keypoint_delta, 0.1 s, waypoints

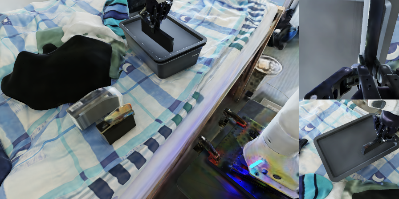R 9 383 679, -1 100 2, -82 0 -57, 16. Camera 563, -3 76 64, 100 3 0

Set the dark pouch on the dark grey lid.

R523491597490501486516501503
